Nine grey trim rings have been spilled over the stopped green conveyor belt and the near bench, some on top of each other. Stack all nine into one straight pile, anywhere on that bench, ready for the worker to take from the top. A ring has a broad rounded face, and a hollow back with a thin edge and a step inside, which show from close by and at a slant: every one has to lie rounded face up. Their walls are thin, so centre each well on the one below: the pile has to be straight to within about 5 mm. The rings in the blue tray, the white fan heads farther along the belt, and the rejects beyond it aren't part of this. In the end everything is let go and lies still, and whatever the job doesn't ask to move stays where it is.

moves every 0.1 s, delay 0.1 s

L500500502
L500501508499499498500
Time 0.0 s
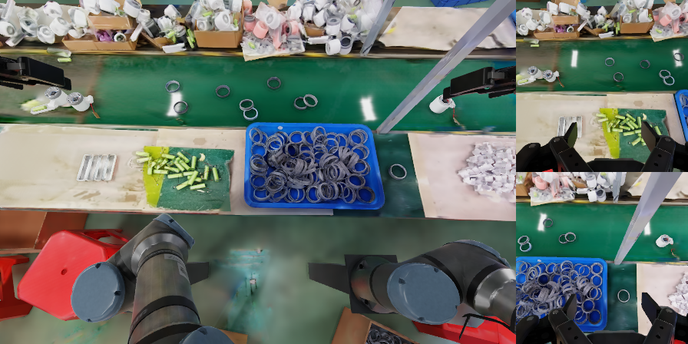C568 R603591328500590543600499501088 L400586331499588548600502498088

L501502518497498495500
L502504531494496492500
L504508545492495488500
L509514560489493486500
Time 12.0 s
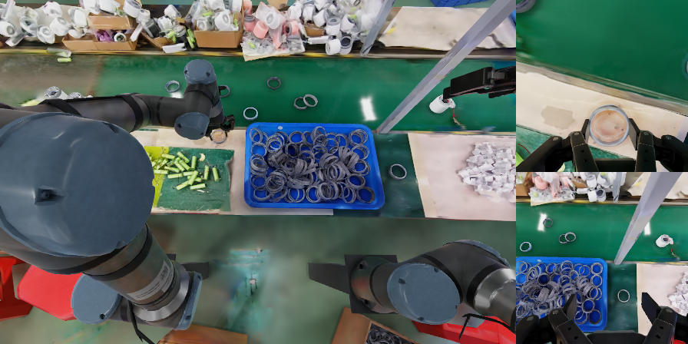C568 R603591328500590543600499501088 L463688361500600500597500525057

L500505499
L501504499
L501505499
L501505499
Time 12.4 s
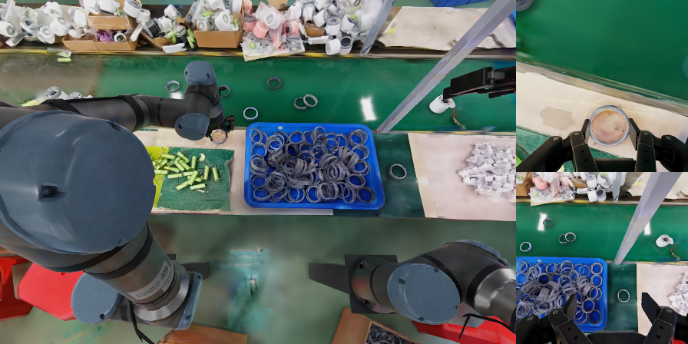C568 R603591328500590543600499501088 L463689361500600500597500525057

L500505499
L500505499
L500504499
L500504499500500500519
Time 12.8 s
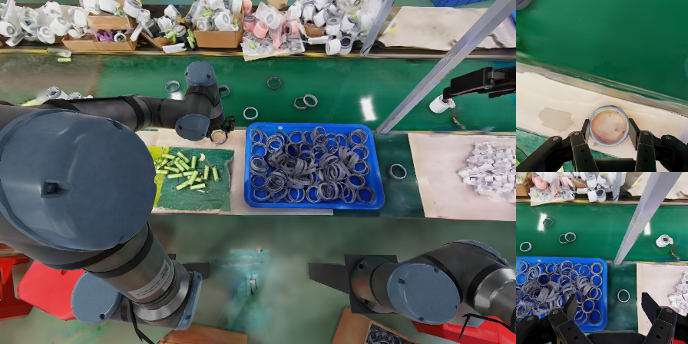C568 R603591328500590543600499501088 L463689361500600500597500525057

L500500500500500500519
L500500500500500500519
L500499500500500500519
L500499500500500500514
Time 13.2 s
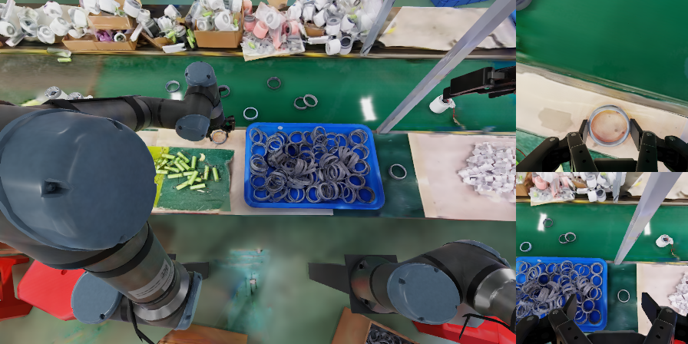C568 R603591328500590543600499501088 L463689361500600500597500525069

hold
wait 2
L509490511
L529468533
L550445551
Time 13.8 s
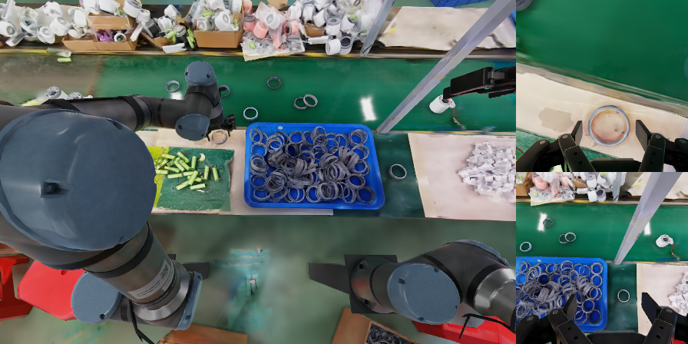C568 R603591328500590543600499501088 L464688362500600500597500525076

L556439553
L546450541
L531467526
L518482513
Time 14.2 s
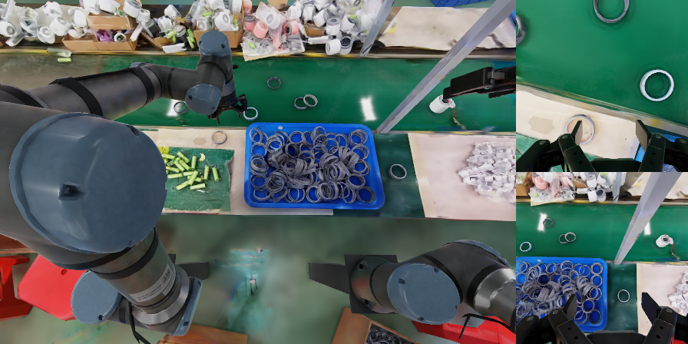C568 R603591328500590543600499501088 L475676374500600501597500525076

L509492506
L504498502
L502500501
hold
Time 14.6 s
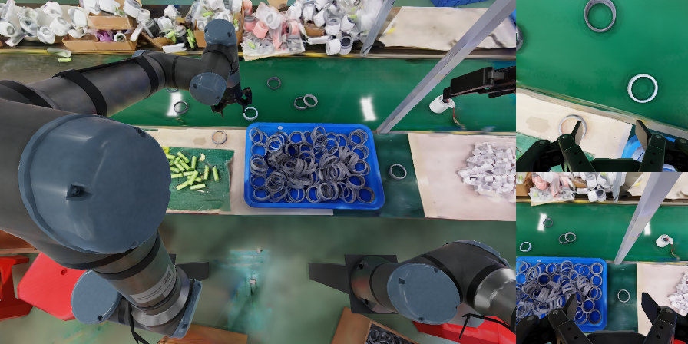C568 R603591328500590543600499501088 L478672376500600500597500525076

hold
hold
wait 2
L508507510
L529524531
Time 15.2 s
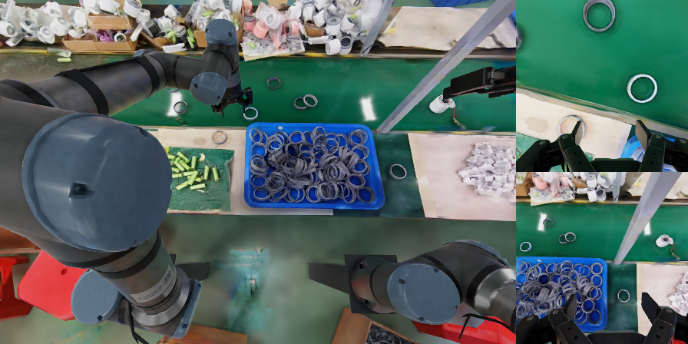C568 R603591328500590543600499501088 L479672376500600500597500525076

L550542550
L556548554
L545540543
L531528528
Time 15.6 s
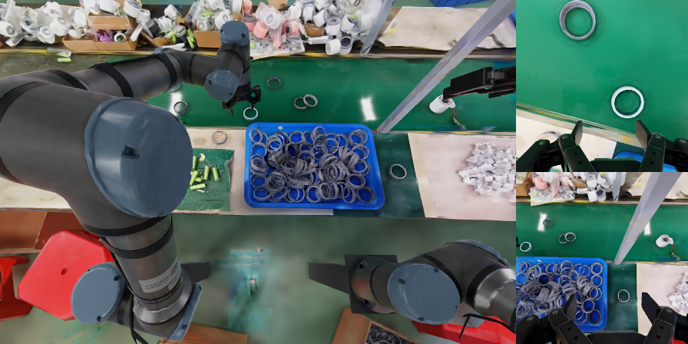C568 R603591328500590543600499501088 L488680385500600500597500525076

L517516515
L509508507
L504503504
L502501502
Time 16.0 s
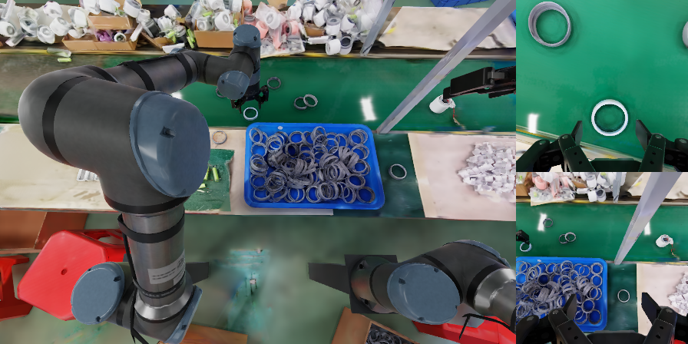C568 R603591328500590543600499501088 L493686390500600500597500525076

hold
L499498499
L498498499
L498498499
L498498499
L499498499
hold
